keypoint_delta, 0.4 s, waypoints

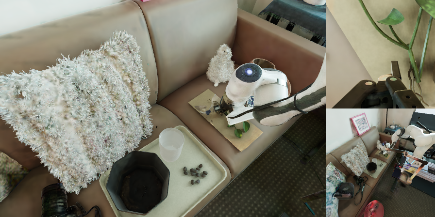R 309 684 527, 13 95 29, -96 19 -20, 40. Camera 697, 1 78 62, 100 -2 0

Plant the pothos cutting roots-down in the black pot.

R501498500496501498504499499
